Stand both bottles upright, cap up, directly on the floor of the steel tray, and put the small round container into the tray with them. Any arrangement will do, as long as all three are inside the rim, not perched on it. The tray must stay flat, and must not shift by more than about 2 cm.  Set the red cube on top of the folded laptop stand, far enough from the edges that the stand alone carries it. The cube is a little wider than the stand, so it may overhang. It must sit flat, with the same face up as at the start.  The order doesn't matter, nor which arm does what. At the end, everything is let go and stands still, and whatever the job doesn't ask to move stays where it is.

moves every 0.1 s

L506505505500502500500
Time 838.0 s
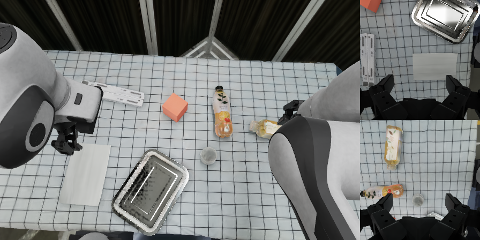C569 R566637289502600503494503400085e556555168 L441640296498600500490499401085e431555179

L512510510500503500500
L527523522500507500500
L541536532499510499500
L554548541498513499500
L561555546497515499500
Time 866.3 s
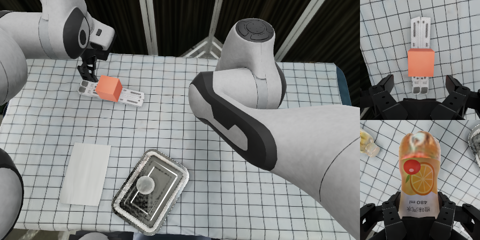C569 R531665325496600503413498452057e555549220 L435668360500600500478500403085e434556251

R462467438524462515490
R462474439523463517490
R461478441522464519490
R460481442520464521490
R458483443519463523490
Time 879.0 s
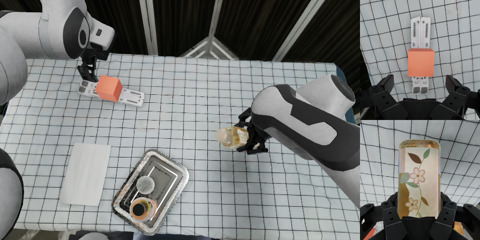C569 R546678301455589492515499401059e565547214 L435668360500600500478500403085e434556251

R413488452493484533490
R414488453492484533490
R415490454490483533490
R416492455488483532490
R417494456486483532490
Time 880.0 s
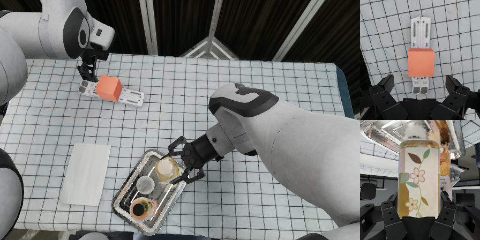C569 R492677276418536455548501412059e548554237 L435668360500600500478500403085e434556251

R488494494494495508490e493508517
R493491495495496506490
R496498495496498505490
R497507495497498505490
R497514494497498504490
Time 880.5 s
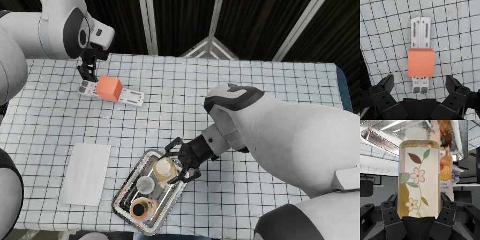C569 R491681276418533453550501413059e545558243 L435668360500600500478500403085e434556251

R497519493496498504490
R497517494496498503490
R496513495497498503490
R496506496497498503490
R496501496497498504490
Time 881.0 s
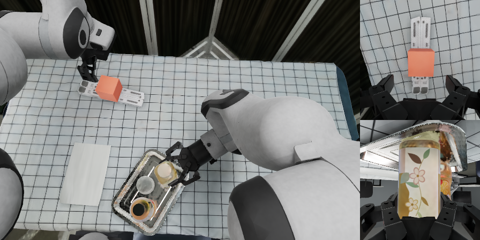C569 R491690275418533452550500414059e541563250 L435668360500600500478500403085e434556251

R496495496497498504490
R496493496498498503490
R496493496498498502490
R496493496498498502490
R496493495498498502490
R497493495498499502490
R497493495498499502490
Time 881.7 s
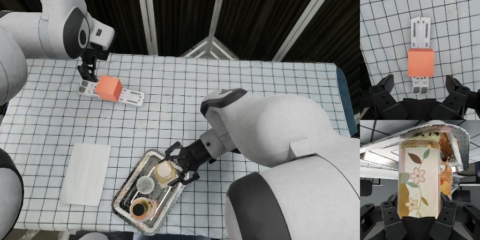C569 R490691275418531452551500414059e540564251 L435668360500600500478500403085e434556251

R498493496498499502490
R499493497
R500494498
R501496499
R501497500
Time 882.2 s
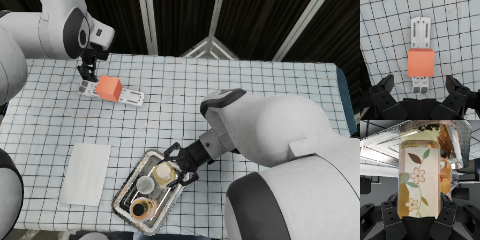C569 R489689274418529451552500414059e540564251 L435668360500600500478500403085e434556251

R501498500
R501498500
R502498500
R502498500
R502498500
R501498500
R501498500
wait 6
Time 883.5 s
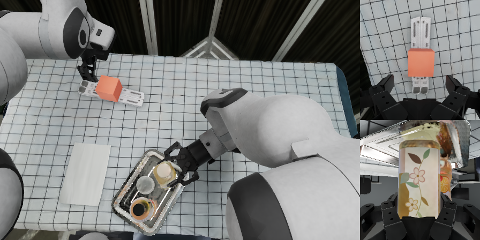C569 R490689275418529451552500414059e541563251 L435668360500600500478500403085e434556251

hold
R500503499
R500505499
R500505499500500500526
R500505499500500500526
R501505499500500500526
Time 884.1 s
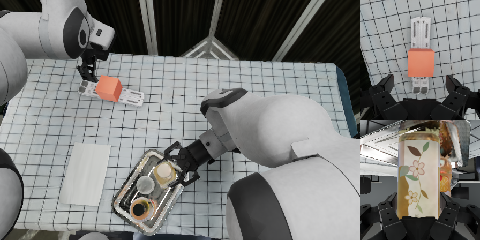C569 R489688274418529450552500414070e541563251 L435668360500600500478500403085e434556251

R501506500500500499520
R508505505500500499511
R515502509
R531495519
R545488529
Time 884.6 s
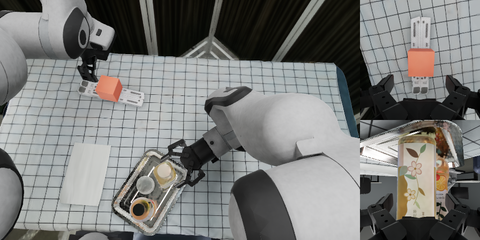C569 R494687276418529450552500415085e542563251 L435668360500600500478500403085e434556251

R552474536
R553463538
R541463531
R529468523
R514481512
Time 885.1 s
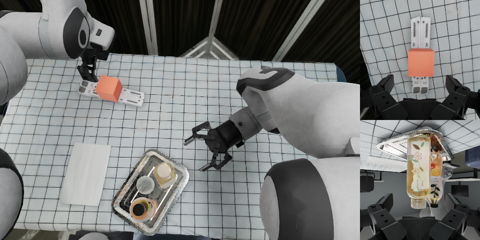C569 R512676287417528452550500414085e550561250 L435668360500600500478500403085e434556251

R504492505
hold
R498503500
R498503500
R498503500
R498503500
R498503501
R498503501
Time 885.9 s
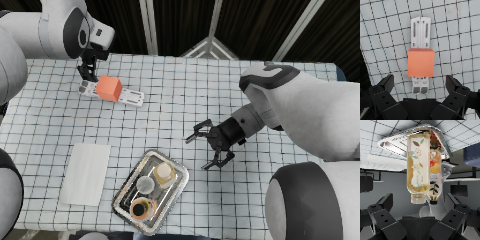C569 R512674288418529451551500414085e551560249 L435668360500600500478500403085e434556251

R499503502
R500503501
R500503501
R501503501
R500502501
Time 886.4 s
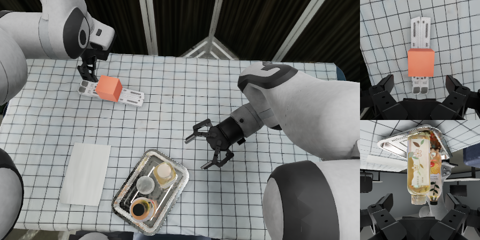C569 R512674288418529450552499415085e551560250 L435668360500600500478500403085e434556251

hold
hold
hold
hold
hold
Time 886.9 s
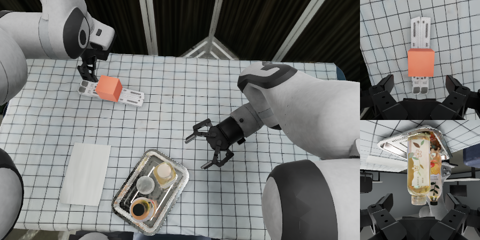C569 R512674288418529450552499415085e550561250 L435668360500600500478500403085e434556251

hold
hold
hold
hold
hold
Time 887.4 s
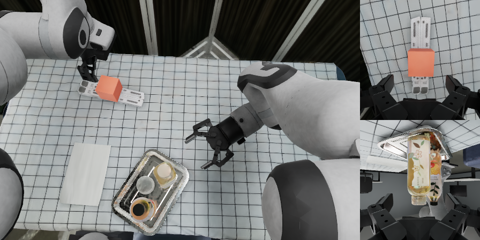C569 R512675288418529450552499415085e550561250 L435668360500600500478500403085e434556251

hold
hold
hold
hold
hold
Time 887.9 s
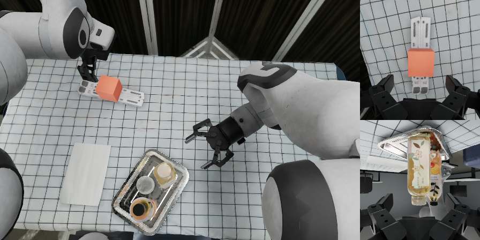C569 R512675288418529450552499415085e550561250 L435668360500600500478500403085e434556251

done
